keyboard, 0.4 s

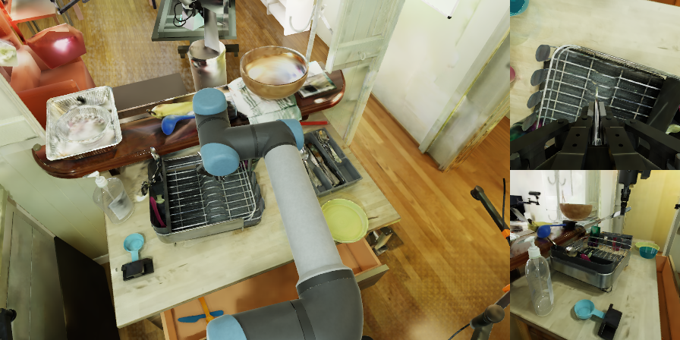R -104 755 541, -1 100 2, -86 0 -51, 3. Camera 1069, 0 80 60, 100 0 0

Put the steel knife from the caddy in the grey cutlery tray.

> d97 f19 w42 i8 e1 j5 x3
